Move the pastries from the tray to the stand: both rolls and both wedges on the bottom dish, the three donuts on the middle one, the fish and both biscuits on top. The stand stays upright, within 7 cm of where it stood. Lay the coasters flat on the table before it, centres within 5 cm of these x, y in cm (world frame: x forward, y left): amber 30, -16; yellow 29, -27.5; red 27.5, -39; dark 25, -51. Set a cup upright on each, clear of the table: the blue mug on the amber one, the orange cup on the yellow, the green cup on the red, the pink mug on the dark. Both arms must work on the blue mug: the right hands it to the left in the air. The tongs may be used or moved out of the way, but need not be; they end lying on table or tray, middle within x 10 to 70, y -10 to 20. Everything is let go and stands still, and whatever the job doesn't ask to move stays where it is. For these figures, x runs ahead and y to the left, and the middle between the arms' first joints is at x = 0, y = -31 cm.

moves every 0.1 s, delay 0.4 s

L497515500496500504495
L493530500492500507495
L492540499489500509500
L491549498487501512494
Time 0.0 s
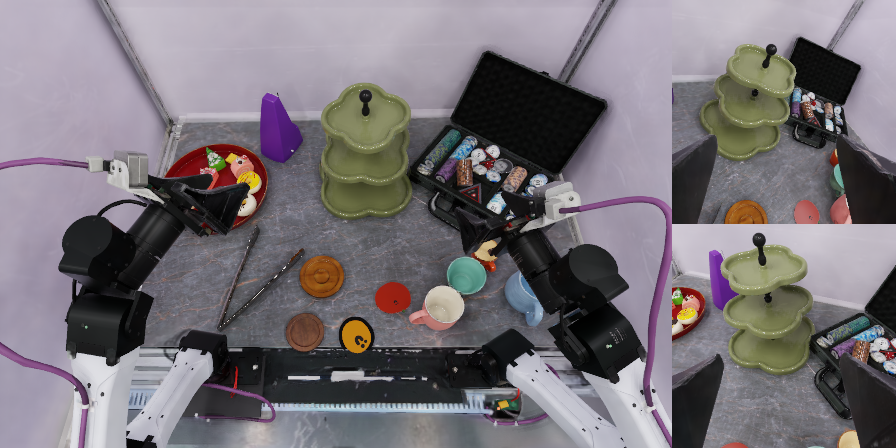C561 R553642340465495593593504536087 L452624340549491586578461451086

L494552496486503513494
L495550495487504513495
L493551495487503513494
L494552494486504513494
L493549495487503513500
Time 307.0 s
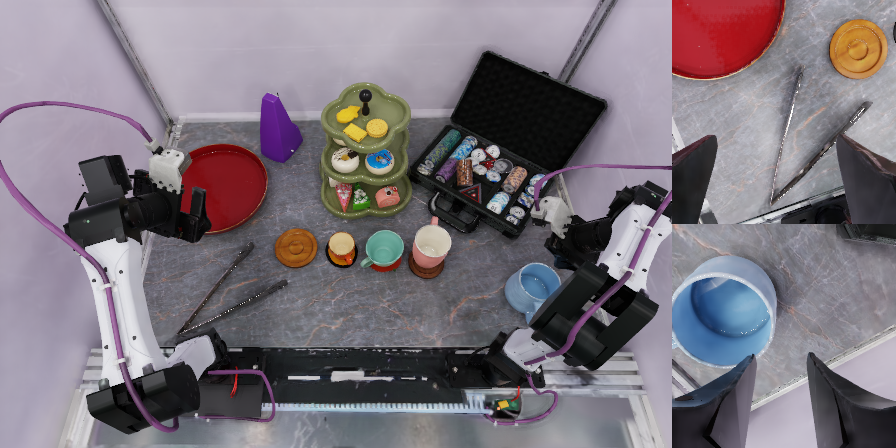C561 R611704341469591529551490585039 L420671351525571566594500465086

hold
R498515500
R497530502
R496539503
R499538508
R503529512503500496500
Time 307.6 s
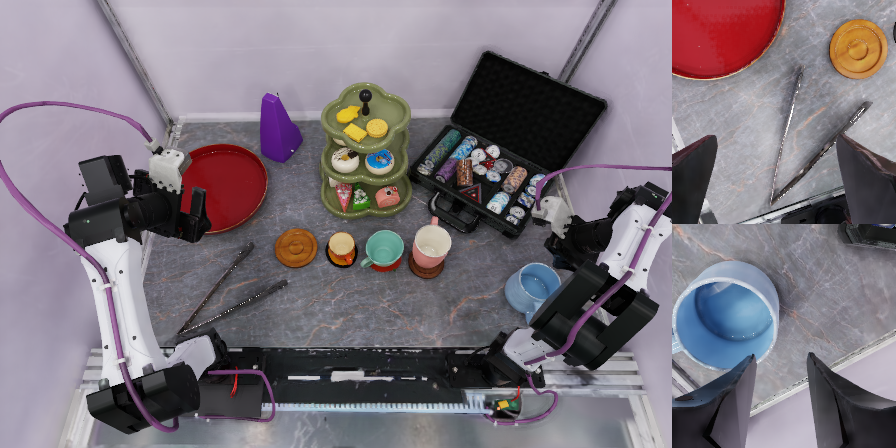C561 R610704341468590530552491585039 L420671351525571566594500465086

R503523513503500496500
R504517512502501497500
R503514510502501498500
R502510507
R501507506
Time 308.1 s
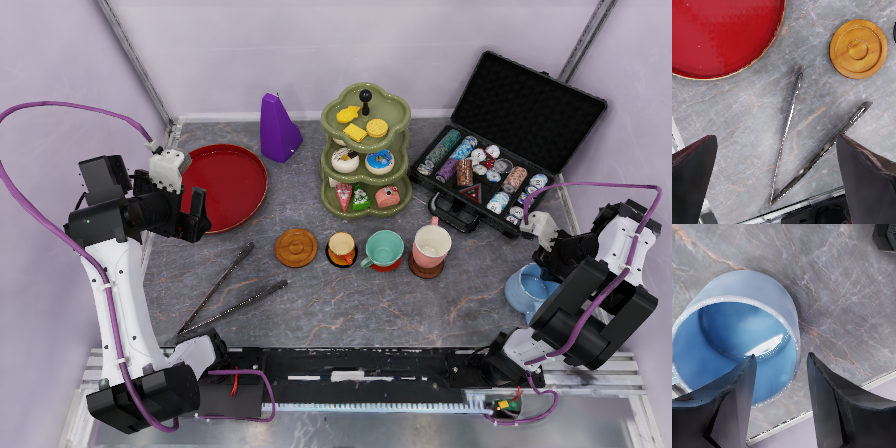C561 R607717339466590528551493586039 L420671351525571566594500465086

R500505505
R500504504
R499504504
R499504503
R499504503499501499462
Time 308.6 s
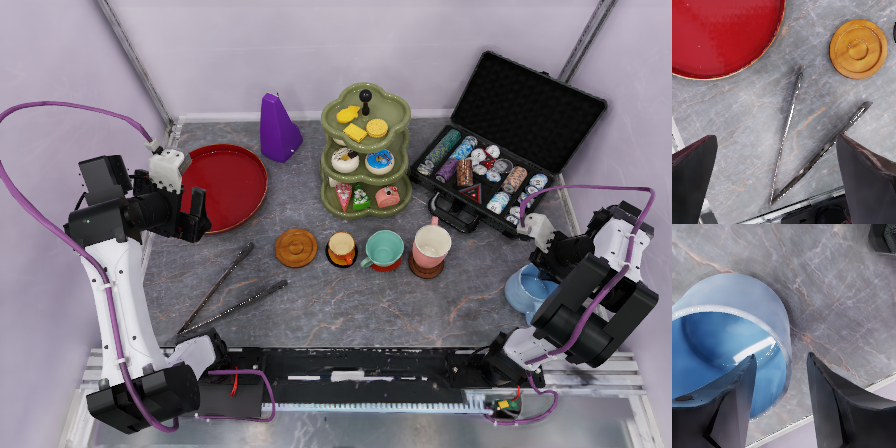C561 R608719340467590529551491585039 L420671351525571566594500465086

R500503502499501500462
R501502501499501500474
hold
R500501498499500500495
R500501498499500500495
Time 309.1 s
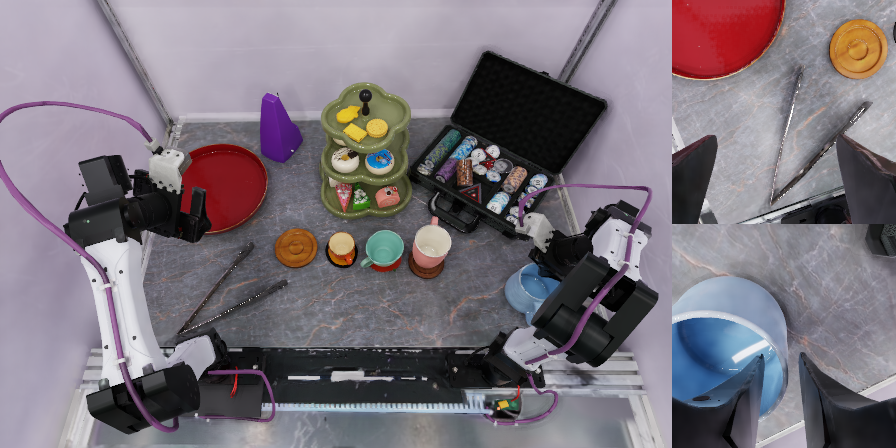C561 R608720342468590530552490585006 L420671351525571566594500465086

R500478498
R500455498
R501455499
R501463499
R497480495
R494488491
R496488493
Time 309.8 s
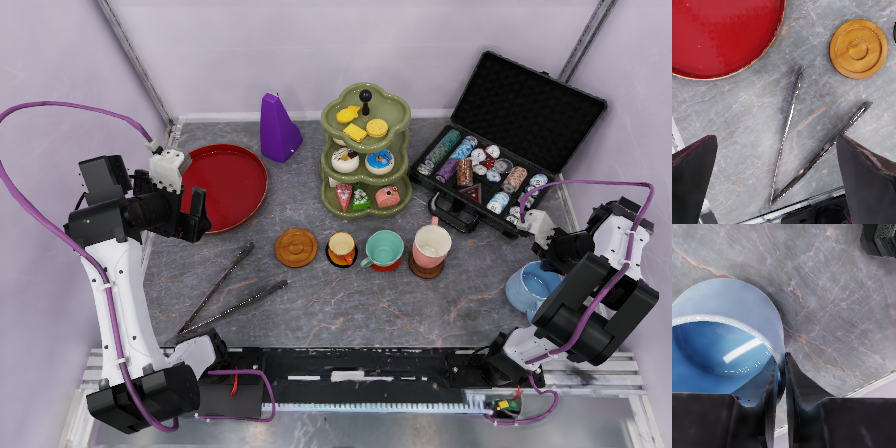C561 R609716342468590529552491585006 L420671351525571566594500465086

R498488496
R499488497
R501489499502500498495
R502491501502500498495
R502496501
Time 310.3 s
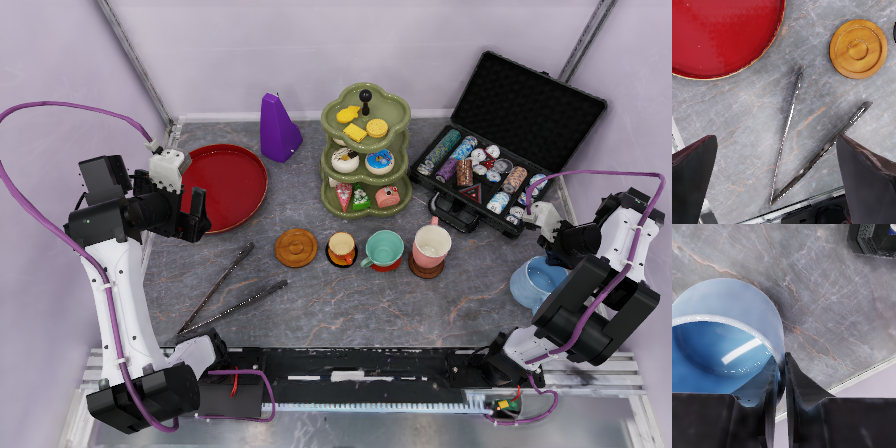C561 R608712342467590528552493585006 L420671351525571566594500465086

R502500501
R502502501
R502502501
R501502501
R501502501
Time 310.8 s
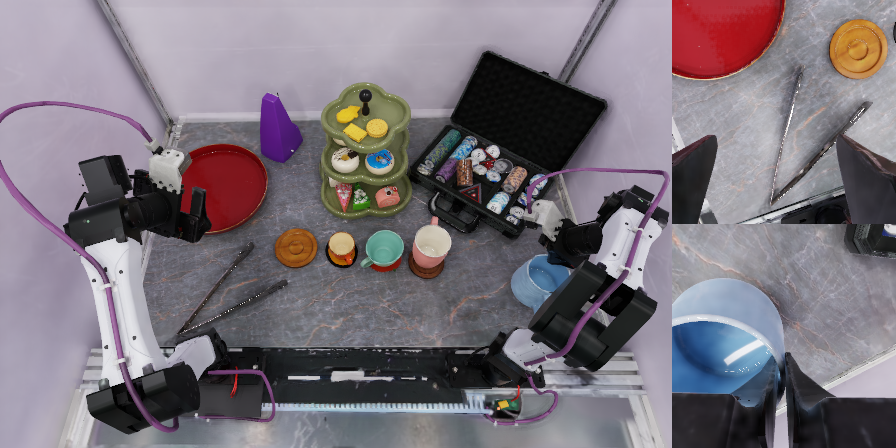C561 R608708342468590530552491585006 L420671351525571566594500465086

R501502501
R501502501
R501502501
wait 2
R489492503 L511503496502499499500
R477483506500499500495 L523507493503497499500
R467475508500498500495 L533510490505496499500
R472475506 L523505493505495499500
R471472502 L518503497506491499493
R469472500499502501495 L518505499506489499493
R462469502 L526510497506489499495
R468474501 L518507499505490499500
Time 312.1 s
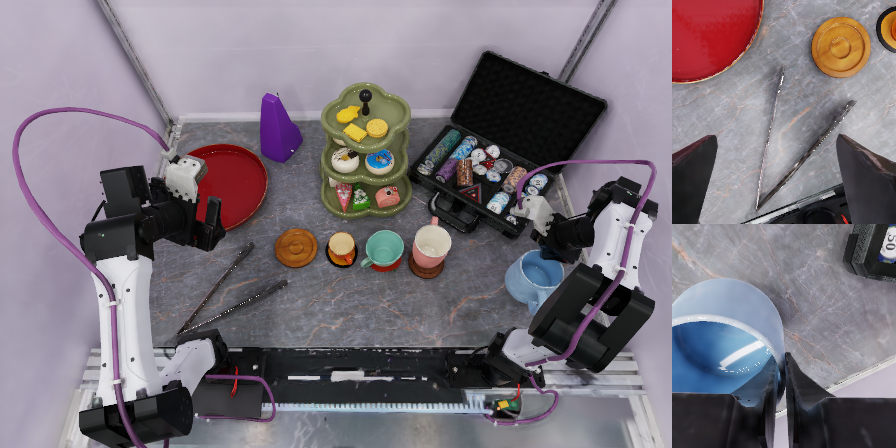C561 R601705345467590528547490587006 L431674347529569567592500460086

R470474500500503501495 L514503501507487499500
R470474499499503501495 L514502503508485499500
R465470501 L523507500508486499500
R471474501 L516505501506488499500
R472475501500503501495 L512502503508484498493
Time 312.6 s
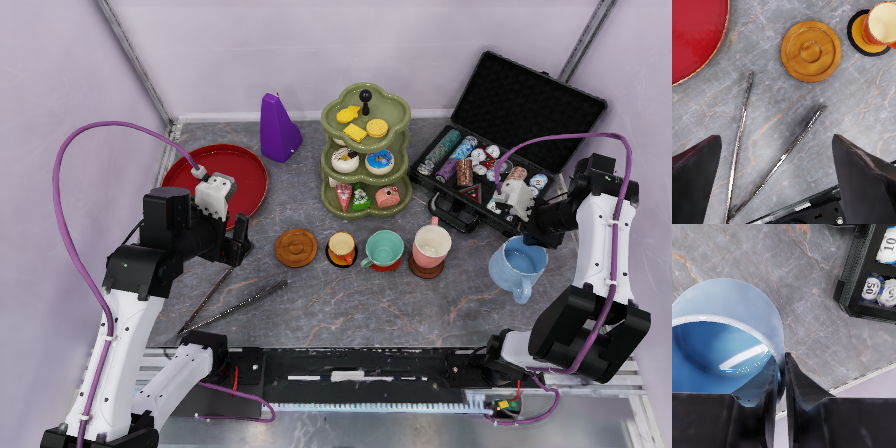C561 R591697348467590528545490589006 L440676343529566570592500462080

R471477500499503501495 L513501504509483498493
R465473503 L523504500510485498494
R470478503 L516503502509487498500
R470483504500503501495 L513503505509483498500
R469487504498503501495 L514504505509483497500
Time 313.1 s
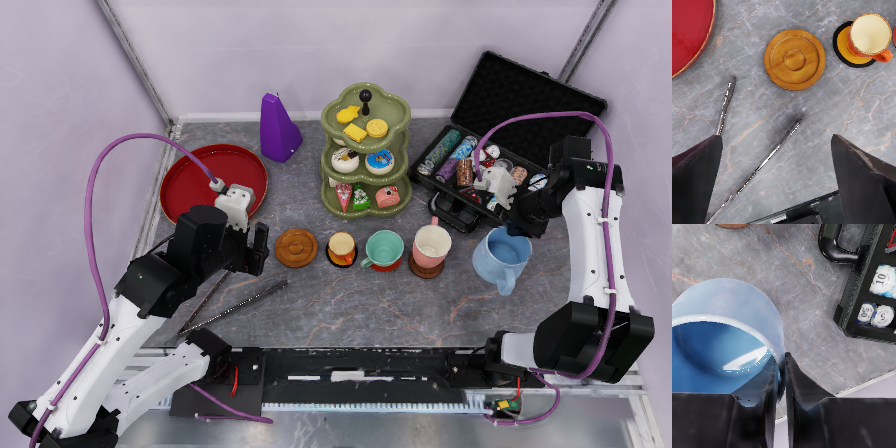C561 R580688349467591526544491589006 L451679339525562574594501467074

R462485508 L523505500510485498500
R469487507 L517505501509487498500
R469490508500503501495 L516504503509486498493
R468493509501503501495 L516503503510485497493
R460492513 L524504499511487497495
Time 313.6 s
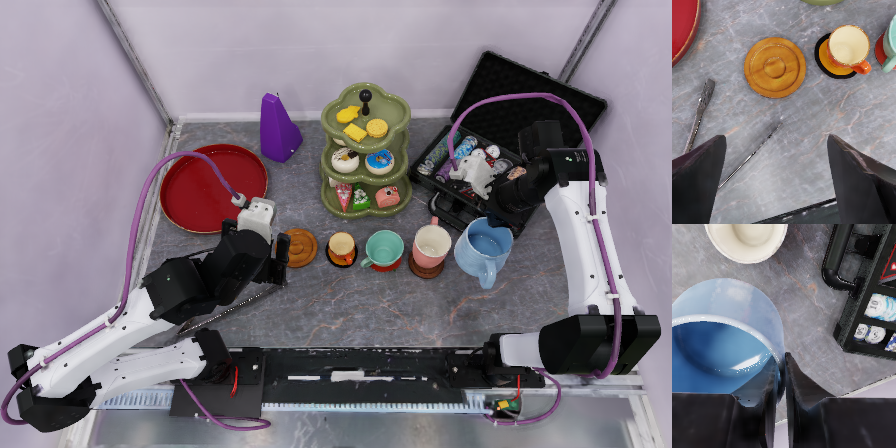C561 R566681351466591524541491591006 L462682335524557578595501470073

R466493512502502502495 L518501500510489497500
R466495515503503502495 L518500501511489497500
R465498517504503502495 L519496502512488495500
R457500520505502502495 L526494498513489494500
R463499517506501503495 L520493500511491496500
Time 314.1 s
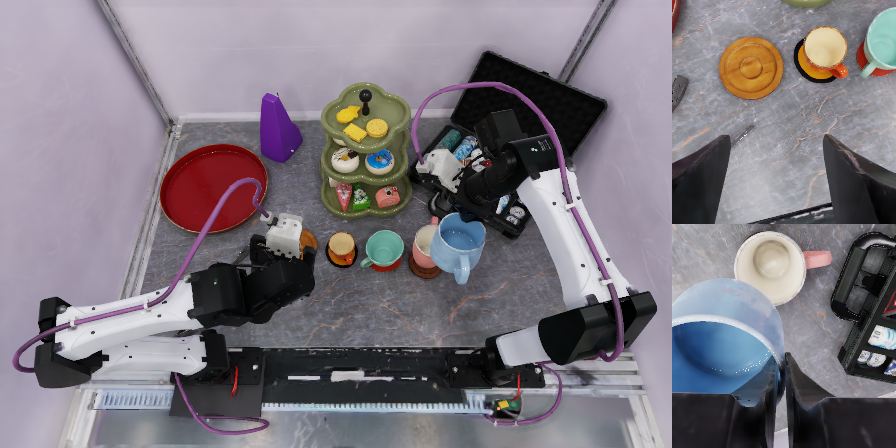C561 R554679352466592521538493592006 L472687332519554582597503476067

R464501519506502503495 L518494501511490497492
R464503520507502503495 L517493501512490496492
R456506521506501503495 L525494497513491497494
R461504518506501504495 L517495499511493499500
R461504519506501505495 L516494499512492499500
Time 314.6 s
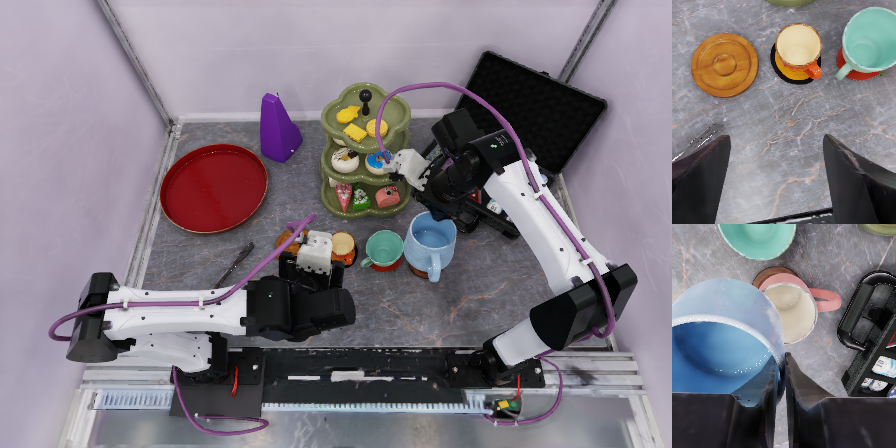C561 R541682354466592518537495593006 L483692329514550585598503482066

R461503521507502505495 L518492500513492498500
R457504521507501505495 L524492498513493498500
R460503519507500505495 L517494499512495500500
R465502518507501505495 L511493501512495500493
R470498517507502505495 L508489502512496500493
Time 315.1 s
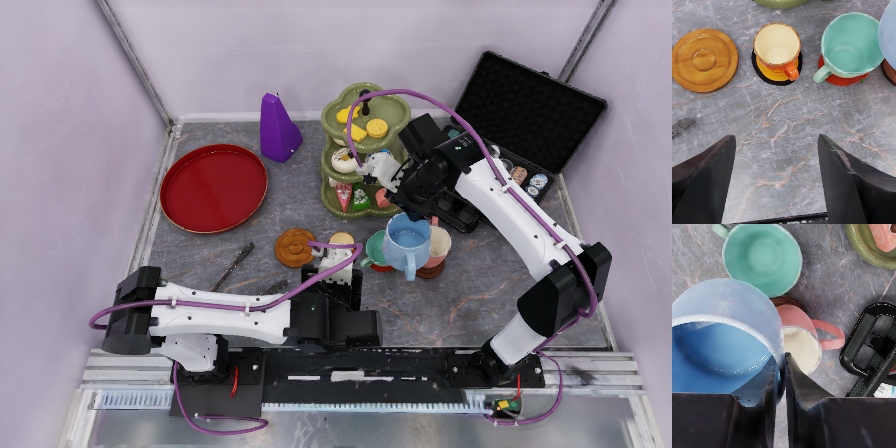C561 R530687357467593517535495593006 L493694326509545589599501489059

R471495516507502505495 L511489501512497500495
R471495515507501506495 L509490501511497501500
R474496514506501505495 L506490502510498502500
R478495513506501505495 L504489504510499502500
R480493513506501505495 L503488504510499503500
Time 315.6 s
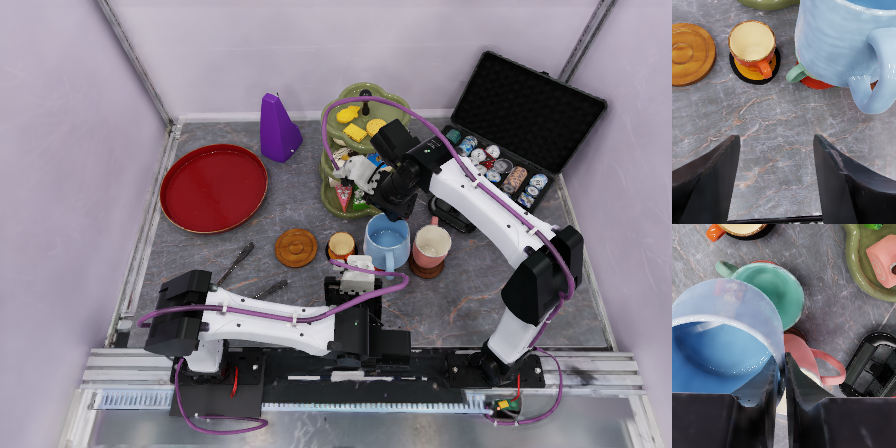C561 R520692360468593517534494594006 L502697323505541591600498495052

R480493512506501505495 L503488504510500503500
R480493511506500505495 L504489503510500503500
R479493511506500505495 L503489503510501503500
R482492510506500506495 L501488504509501503500
R485491510506501506495 L500487504509501503500
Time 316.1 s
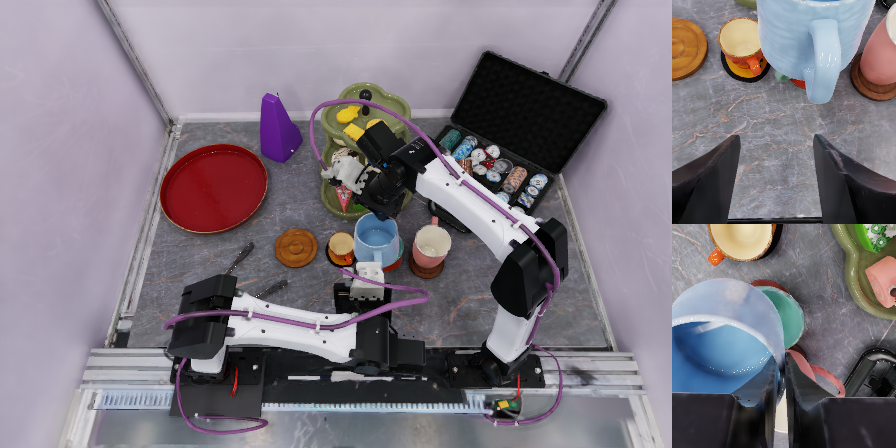C561 R515694362467593517534494594006 L506698322502539592600496499052

R488490510506501506495 L498487505508501504500
R488490509506501505495 L498487505508502504500
R489490508506501505495 L498488505508502504500
R489490508506501505495 L498488505508502504500
R490490508505501505495 L498489504508502504500
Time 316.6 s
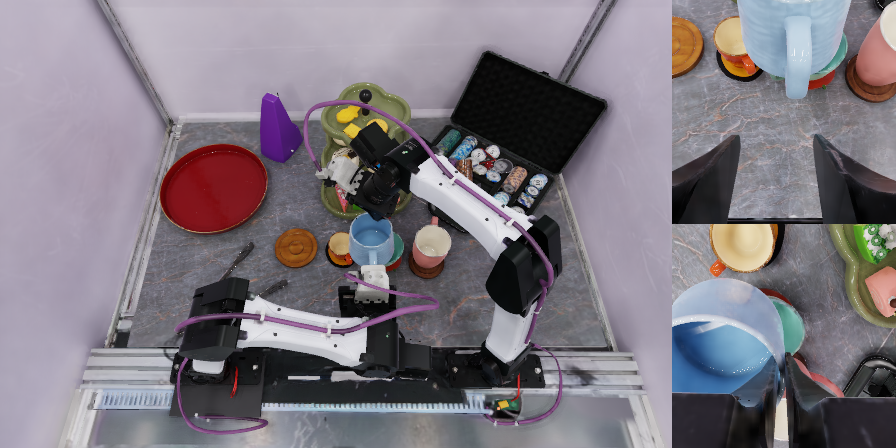C561 R512695363467593518533494594006 L508698321501537593600496500052

R492491506504500504495 L499491503506501503500
R496493504503500503495 L500495503504501502500
R498494502 L500498502
R499496500
R500497498
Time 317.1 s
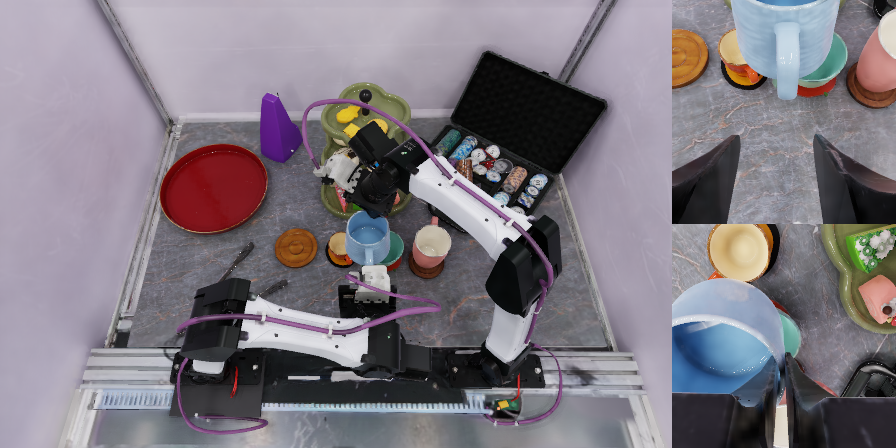C561 R510694365465591521534492594006 L507696322501532595600499499052

R501497498
R501498498
R501497499
R501498499
R501498499
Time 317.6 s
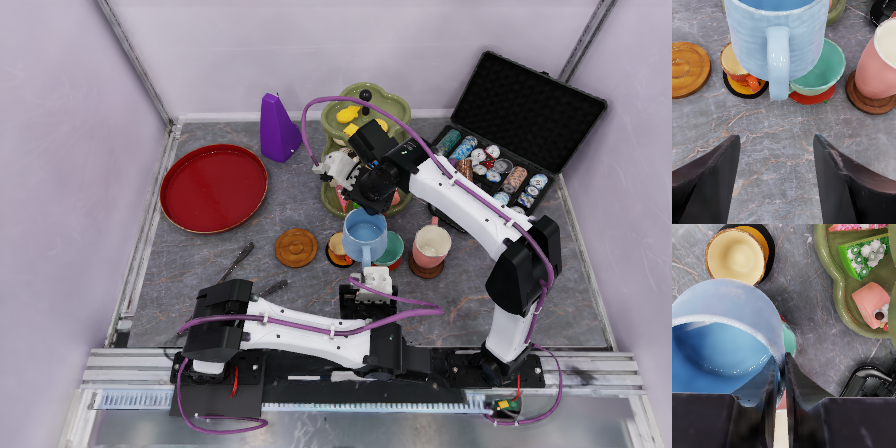C561 R509693365463590522534491594006 L507695322502530595600500498052

R501498499
R501498499
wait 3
R501502499
hold
R501502499
R501502499
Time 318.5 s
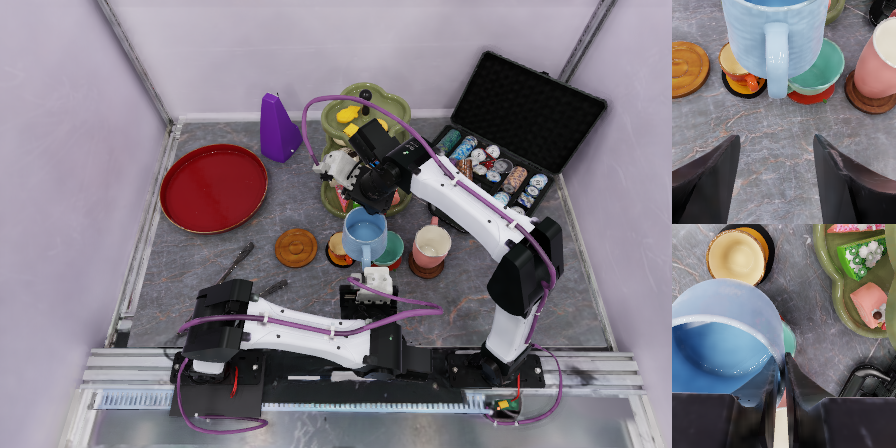C561 R509692365463590523534490593006 L507695322502530595600500498052

hold
R501502499 L500504513499498499500
L501507524
L502509531500497499500
L504504528500498497500
L508500521500500496500
L509499516500501497500
L507499516501501497500
L507499516501500497500
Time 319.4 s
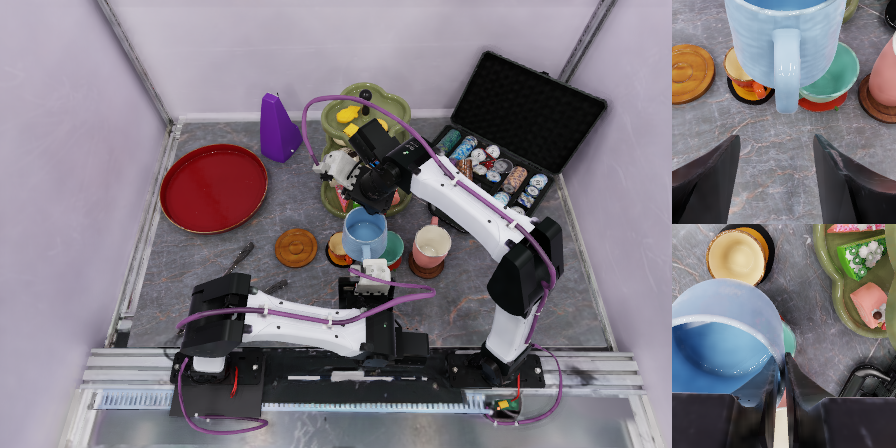C561 R509692365463590523534490593006 L506699330498531595600502502052

L505498511500500497500
L506496509500500496500
L505496508500500496500
L503497510500500496500
L502498510500500497500
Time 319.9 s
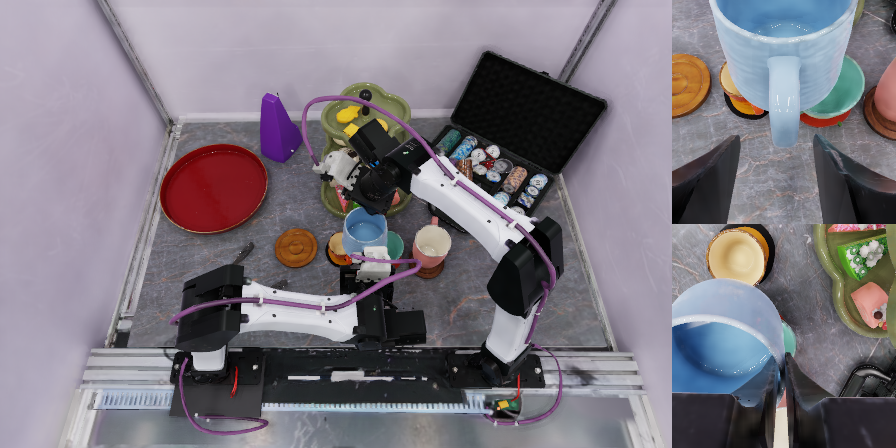C561 R509693365463590523534490593006 L507701335498531595600503501052

L503498510500500497500
L505496507500500496500
L505496504500500496500
L504495502500500496460
L503496502500500496460
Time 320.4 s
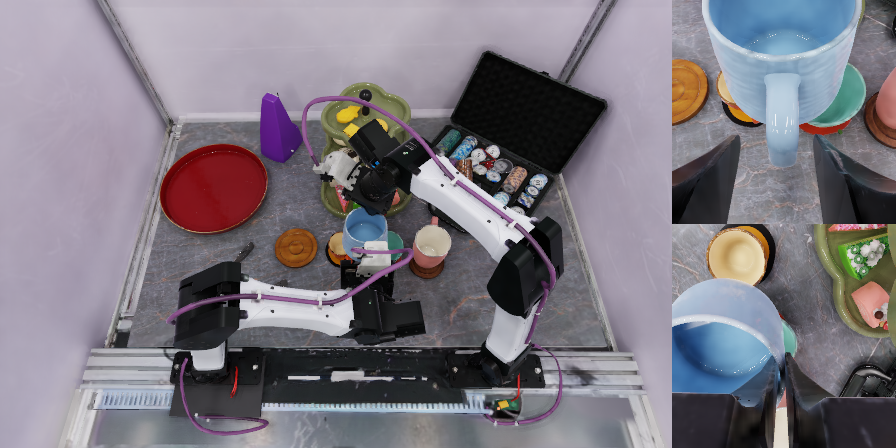C561 R509693365463590523534490593006 L507701337498530595600503501052

L502496502500500496460
L501496501500500497484
L501496501500500497484
L501496501500500497484
L501496501
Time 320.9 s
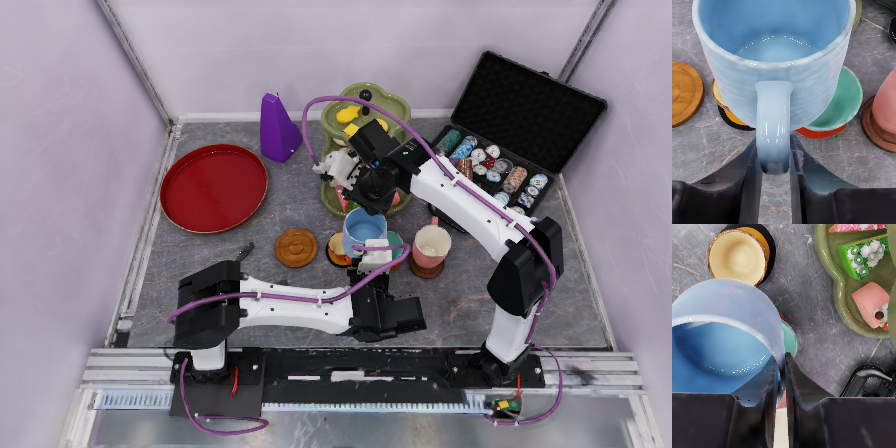C561 R509693365463590523535491593006 L508702338499530595600502500016

L501496501
L501496501
L501497501
L501497501
L501497501
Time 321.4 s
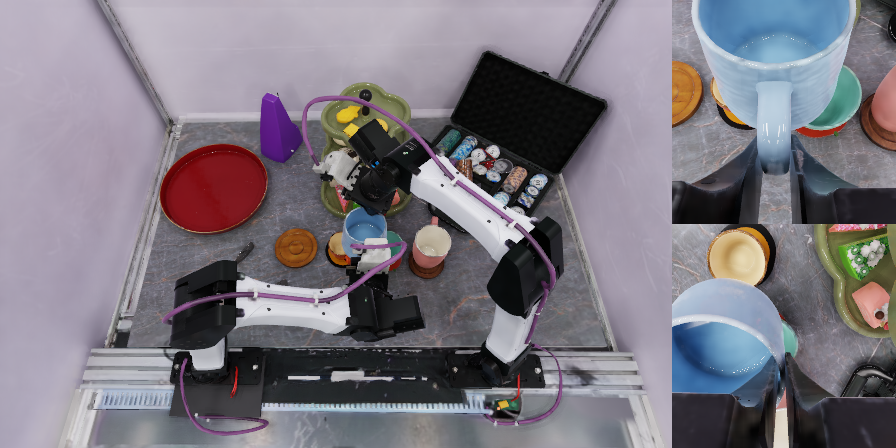C561 R509693365463590523535491593006 L507701338500532595600501500016

L501497501
L501497501
L501497501
L501497501
L501497501
L501498501
L501498501
L501498501
L500498501
L500498501
L500498501
L500498501
L500498501
R500501500499500499525 L500498501
R500501500499500499525 L500498501
R500501500499501500523 L500498501
hold
R498500502 L498500499501500504490
R498500502 L498500499501500504490
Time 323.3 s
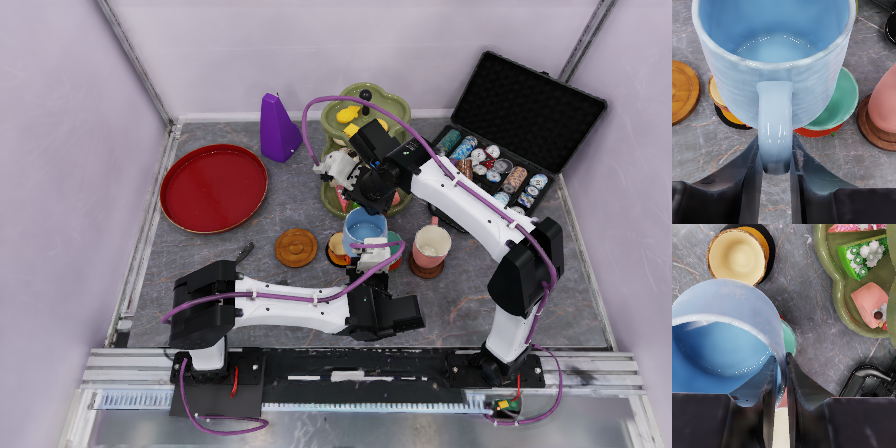C561 R509693365463590523534490594018 L508701339500531595600499500016

R498499502 L498500499500500504490
R500485501 L499500499501500503490
R502470500
R505463498
R510474494498502499500 L487502505501497501490
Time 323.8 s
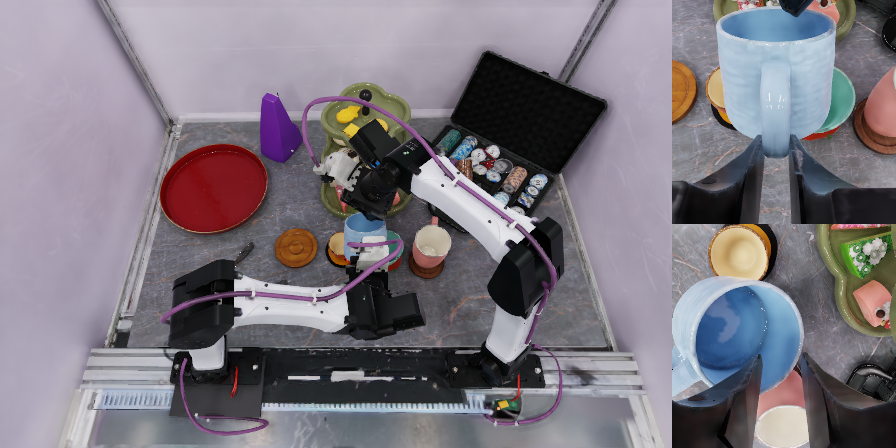C561 R510693365463590522534491594030 L508701339500531595600498500015

R516492489495503497500 L472505509501494501490
R520503488493504495500 L461507511502492501490
R529502486495507498512 L450509513502491502490
R537500484497510501512 L446507514502490501490
R542498481499512503509 L447509513502491501490
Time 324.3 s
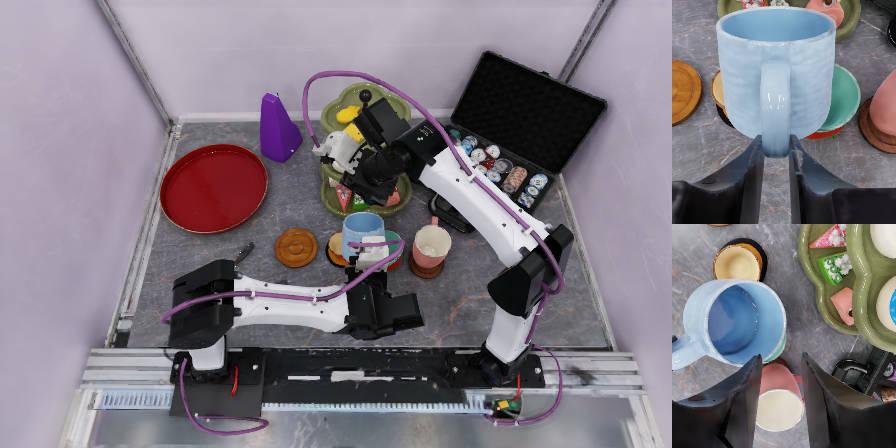C561 R509678365459587527534488593030 L507701339499532595600499501015

R543495482501514506510 L449509512502491501490
R540496485503514507510 L450511512502491501490
R537501487502514507507 L453512512502491500490
R537503488502514507510 L457515511502492500490
R537502489502514507509 L461517510502493500490
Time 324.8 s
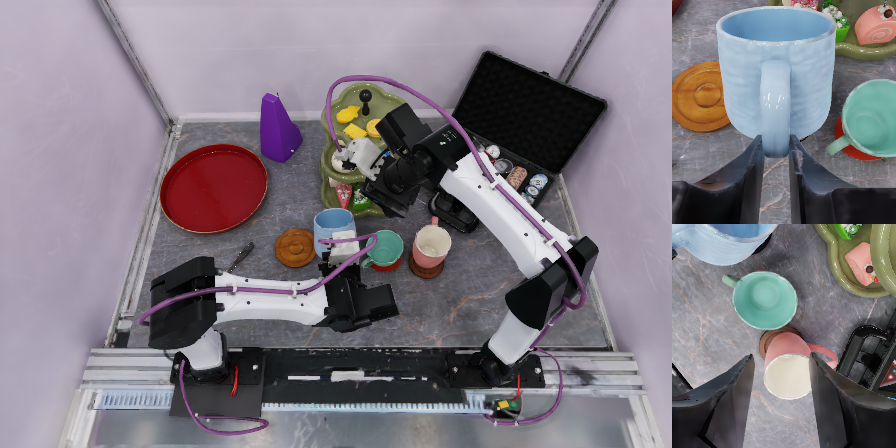C561 R521678359463589526542491591043 L491704344489530595599500512015

R536503489501513507507 L466517509502494500490
R537502488501513507510 L476521507502496500490
R537503487501513507510 L486524505502497500490
R536505487500512506508 L494526503
R536505486500512506510 L497528502
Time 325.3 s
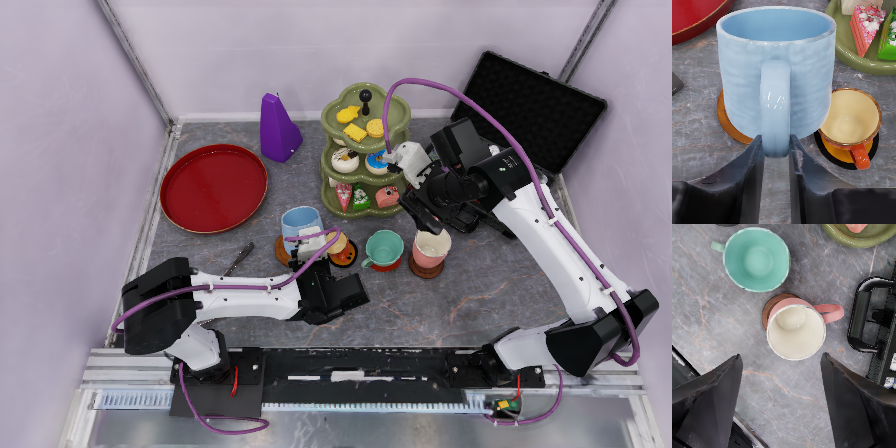C561 R540675351461585537559492581059 L472709348477530593597501524015

R537506485499511506510 L496530502
R536508483498510505507 L495529501
R524510486497505503500 L496526499
R518510487497502502510 L495526498496501502490
R515512488496501502510 L495526496494502502490
